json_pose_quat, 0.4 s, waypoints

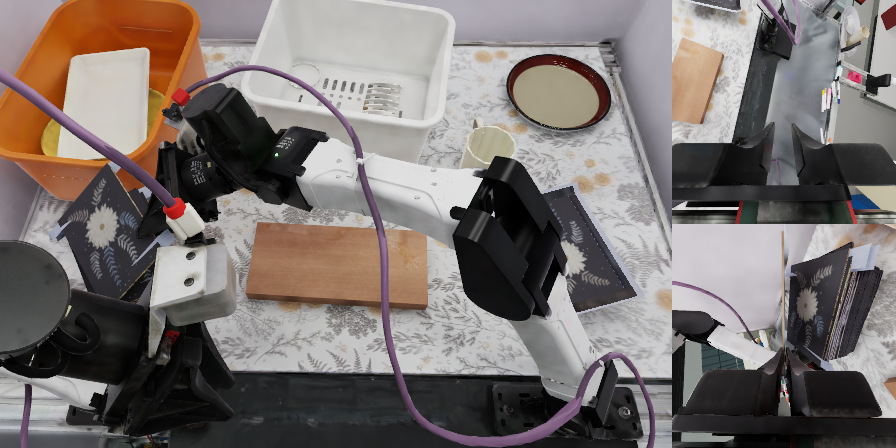R 190 273 204, -8 90 -43, 30 -39 -87, 3. L -41 111 343, -4 -81 -59, -92 -20 33, 26. Camera -118 8 775, 48 2 -88, 3 -100 -1
{"right": {"position": [0.190, 0.273, 0.204], "rotation": [0.531, -0.832, -0.152, -0.048], "gripper": 0.003}, "left": {"position": [-0.041, 0.111, 0.343], "rotation": [0.388, 0.737, -0.499, 0.238], "gripper": 0.026}}

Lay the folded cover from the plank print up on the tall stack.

{"right": {"position": [0.189, 0.272, 0.202], "rotation": [0.530, -0.833, -0.153, -0.048], "gripper": 0.000}, "left": {"rotation": [0.388, 0.737, -0.499, 0.239], "gripper": 0.027}}
